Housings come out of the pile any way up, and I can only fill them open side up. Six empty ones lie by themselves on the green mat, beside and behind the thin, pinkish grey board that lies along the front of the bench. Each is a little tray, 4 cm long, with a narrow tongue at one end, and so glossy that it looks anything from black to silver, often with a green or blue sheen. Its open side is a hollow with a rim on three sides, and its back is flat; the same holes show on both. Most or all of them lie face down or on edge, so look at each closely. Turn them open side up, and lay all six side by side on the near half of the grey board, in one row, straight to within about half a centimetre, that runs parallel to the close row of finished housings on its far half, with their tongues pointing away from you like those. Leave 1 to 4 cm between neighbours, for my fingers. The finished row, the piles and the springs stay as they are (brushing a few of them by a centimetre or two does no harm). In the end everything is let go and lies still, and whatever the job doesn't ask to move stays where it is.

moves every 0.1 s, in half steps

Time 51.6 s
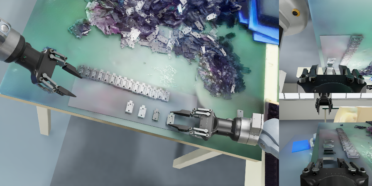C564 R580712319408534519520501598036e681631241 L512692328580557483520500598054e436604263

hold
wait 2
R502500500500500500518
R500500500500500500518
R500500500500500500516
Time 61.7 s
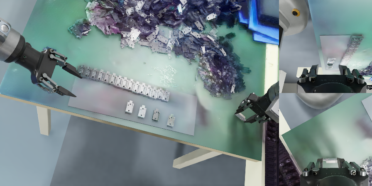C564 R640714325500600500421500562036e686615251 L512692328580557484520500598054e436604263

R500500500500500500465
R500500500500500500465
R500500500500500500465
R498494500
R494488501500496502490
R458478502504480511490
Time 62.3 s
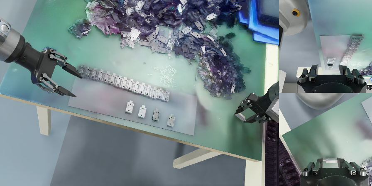C564 R639713325498600500419498559036e686615251 L512692328580557484520500598054e436604263

R425468503510466521490
R393470505521460529490
R381476505528458530490
R379486495532454529490
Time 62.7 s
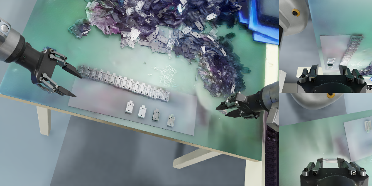C564 R618708327477597513409474531036e688613248 L512692328580557484520500598054e436604263

R382488499538450528490
R399494494539452524490
R406496495539454524490
R417498492536452520490e503496493
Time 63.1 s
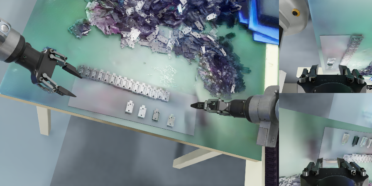C564 R596706328454584528411455488036e688614244 L512692328580557484520500598054e436604263

R422500494536452518490e498502502
R420500498538450518490
R416504499538446518490
R402508499539442515490
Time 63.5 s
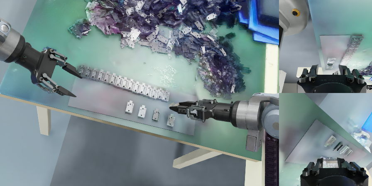C564 R578706327432569527432455442036e686618247 L512692328580557484520500598054e436604263

R393508505543442513490
R383508505543448513490
R381512507543452511490
R387518506545460510490
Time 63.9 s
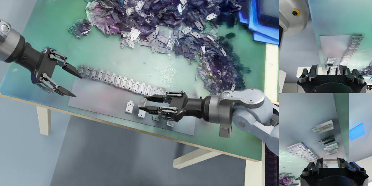C564 R554707328418554519463476410036e676630256 L512692328580557484520500598054e436604263

R392520507547468512490
R423526502534478510490
R445524502526486510490
R475522507517494505490
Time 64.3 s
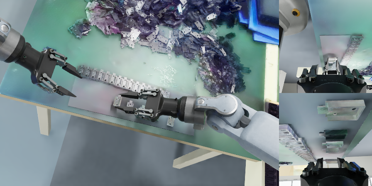C564 R538710328412543518479497402036e667638261 L512692328580557484520500598054e436604263

R484520503509496503490
R496514501
R500510500
R500504500
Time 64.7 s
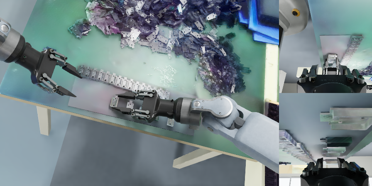C564 R537713329411542518480500402036e665640261 L512692328580557484520500598054e436604263

hold
hold
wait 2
R500502500500500500519 L497496505503492493484
R500500500500500500519 L496492509506482487484
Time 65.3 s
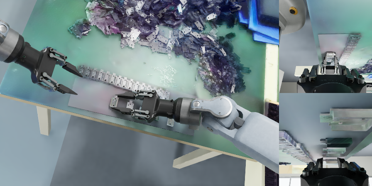C564 R537713329411542518480500402043e664640261 L512691330583555488516498599046e435605260

R500500500500500500516 L489494516508456474488
R500500500500500500505 L488494523507436462500
R504494499 L483504517501426461500
R508490499 L487506521497420460500
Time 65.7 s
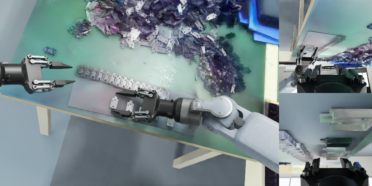C564 R537713328411542518480500402053e666639261 L507690338588532534466495594038e427608243

R540476499 L493504519493420461500e479534406
R573462497 L493508518487422464500e489538419
R604454500 L493504519484424466500
R611452496 L493502519482426467500
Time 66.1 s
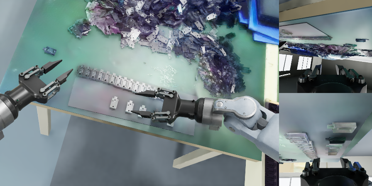C564 R553706327411543518480499402053e675630257 L502692344560519578420515558038e425615229

R617456493 L495504519478430469500
R619458495 L498506521475432472500e517548481
R619460495 L500502522471434473500e524556488
R619462497 L496506521466434471500
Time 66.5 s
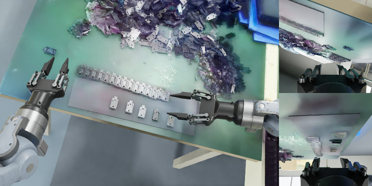C564 R577698326411542517480499402053e686617249 L497694350518529594408538505038e429623228

R615466496 L494506525460436471500
R613470498 L495506529454436470500
R586478501 L492502536448438471500e564568562
R558486504 L491502538444438469500e577564580
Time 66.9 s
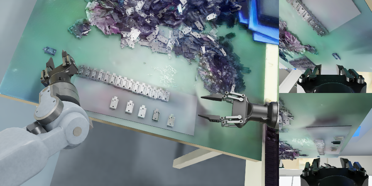C564 R596692324411542518480500402053e691607244 L495699354485563576428546448038e439634239

R523492502e504498487 L482506538442442470500
R509498504e501504492 L478510538440450472500
L472510536445460475500
L473514531449466479500
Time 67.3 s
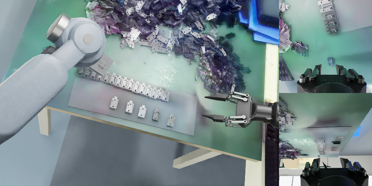C564 R598692325411542518480500402053e691607243 L493701359482591537459527413038e453637259

L474518523456474483500
L479518520461482485500e533446579
L478522514465486488500e521434571
L473518517470488493500
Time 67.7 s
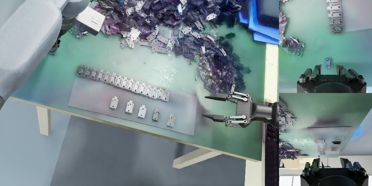C564 R598692325411542518480500402053e691607243 L491705363490599509471506405038e460629273

L483518509481494495500
L486518502489496498500
L494512499e496480511
L500504500e493482507
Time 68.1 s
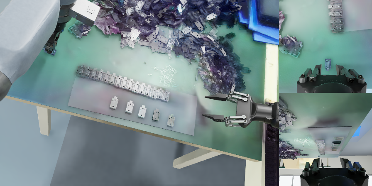C564 R598692325411542518480500402053e691607243 L490708363492600502473500404038e463625278

L492496503
L494500501
hold
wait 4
L498514500
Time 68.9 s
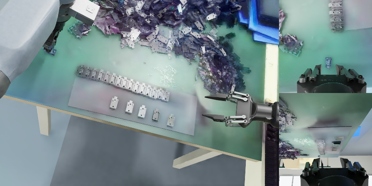C564 R598692325411542518480500402053e691607243 L489708363492600502473500404038e463624279

L498528500500502502500
L500534498500504500500
L502534498e497490505
L498524498e493482507
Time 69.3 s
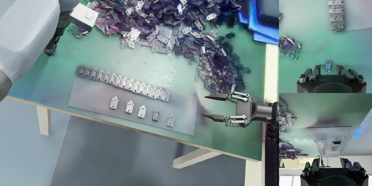C564 R598692325411542518480500402053e691607243 L490714363492600503471500404038e463624279

L492512499
L496504501
hold
hold
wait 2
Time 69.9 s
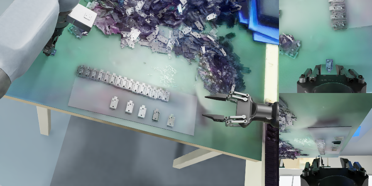C564 R598692325411542518480500402053e691607243 L489714364492600503471500404038e463623279

L500502498500500500462
L500502498500500500462
L501502496498500500473
L500500498500500500483
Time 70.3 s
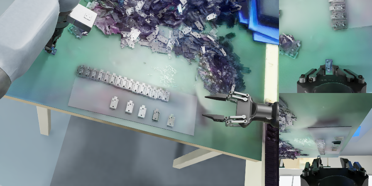C564 R598692325411542518480500402053e691607243 L489714364492600503471500404017e463623279

L500500498500500500483
L500502500500500500483
L502494500500502500490
L504486497
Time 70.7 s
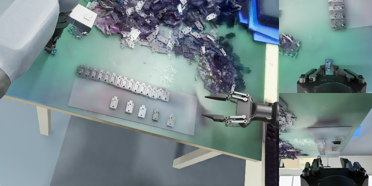C564 R598692325411542518480500402053e691607243 L489714363491600502471500404017e462622279

L528470477500530500490
L551456458500558498490e457466489
L581460441499582496490e453460488
L590468433502594498490
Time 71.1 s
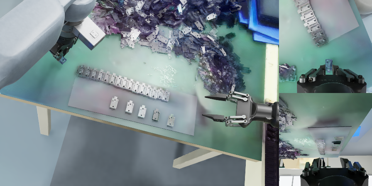C564 R598692325411542518480500402053e691607243 L499708353494600504433499426017e455618277

L598484423502598498490
L598490421502598498490
L594500424502596500490e489472504
L590508427504594499490e496468511
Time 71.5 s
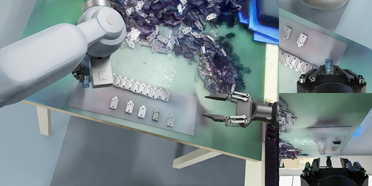C564 R598692325411542518480500402053e691607243 L518709338499600507401500486017e452615275

L569514441504572499490
L551518454504552499490
L530518476502530502490
L520518484500516500490e509478517
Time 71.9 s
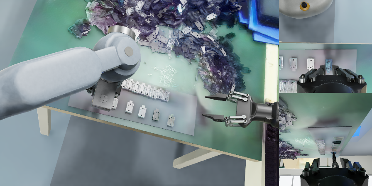C564 R598692325411542518480500402053e691607243 L527713329502600508402500518017e453614277

L508510499502506500490e506466519
L495502507
L499500504
hold
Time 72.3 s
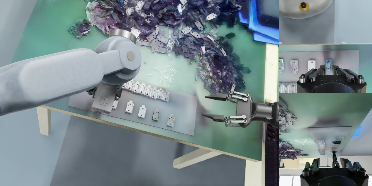C564 R598692325411542518480500402053e691607243 L527714329502600509402500520017e453610279

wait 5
L500498502500500500537
L500498502500500500537
L502498500500500500532
L502500500500500500513e504472513
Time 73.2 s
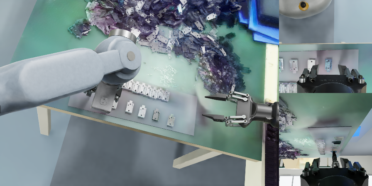C564 R598692325411542518480500402053e691607243 L527714330502600509402500520052e453609279

L502494500e503462516
L498490498
L485462497
L475436494
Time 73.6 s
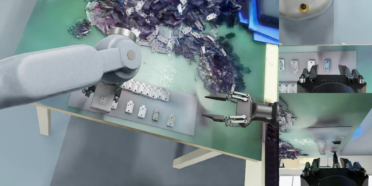C564 R598692325411542518480500402053e691607243 L525709329501600508402499520053e451603279

L460416495e458432481
L457410489e453426474
L462432491
L476456492
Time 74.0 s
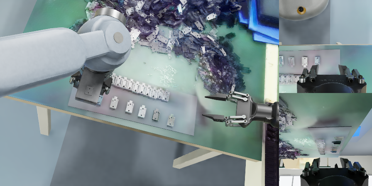C564 R598692325411542518480500402053e691607243 L517695327501600509402499520053e444593275

L493482493
L498492500
Le500486502
hold
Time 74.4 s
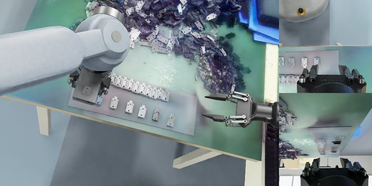C564 R598692325411542518480500402053e691607243 L517693327501600509402499520053e443591274

hold
hold
hold
hold
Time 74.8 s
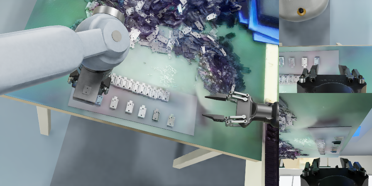C564 R598692325411542518480500402053e691607243 L517693327501600509402499520053e443591275

hold
hold
hold
hold
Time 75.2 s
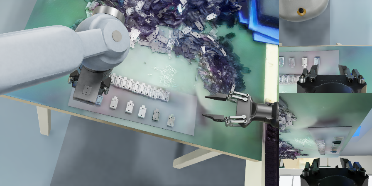C564 R598692325411542518480500402053e691607243 L517693327501600509402500520053e443590275

hold
hold
hold
hold
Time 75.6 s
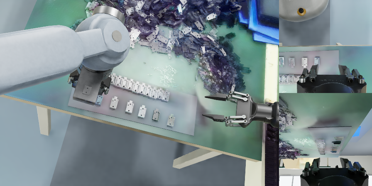C564 R598692325411542518480500402053e691607243 L517693327501600509402500520053e443590275

hold
hold
hold
hold
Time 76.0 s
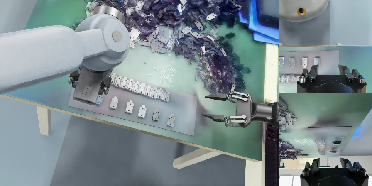C564 R598692325411542518480500402053e691607243 L517693327501600509402500520053e443590275

done
